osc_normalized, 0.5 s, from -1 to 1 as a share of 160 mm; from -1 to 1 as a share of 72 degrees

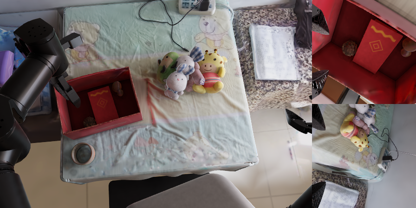R 367 -441 225, 75 32 -58, 38 -92 -2, 92. L 450 293 151, -50 -20 -85, -59 -63 50, 67. Camera 179 25 992, 28 -2 -96, -9 -100 0

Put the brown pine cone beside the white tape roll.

[0.000, 0.000, 0.000, 0.000, 0.000, 0.000, -1.00, -0.163, -0.086, -0.347, 0.005, 0.001, 0.004, -0.48]
